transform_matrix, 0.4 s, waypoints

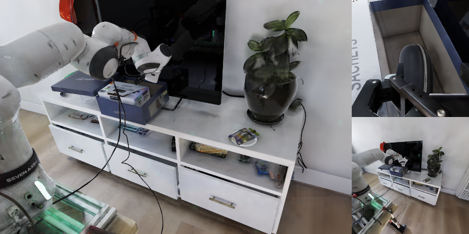R 829 212 140, 25 70 -67, 96 -26 8, 79. Camera -187 -624 700, 72 44 -54, 48 -87 -7
matrix: 0.115 0.962 0.246 0.829 0.660 -0.259 0.705 0.212 0.742 0.081 -0.665 0.140; gripper: 0.079

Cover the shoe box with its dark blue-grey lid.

matrix: 0.113 0.961 0.251 0.832 0.659 -0.262 0.705 0.211 0.744 0.086 -0.663 0.143
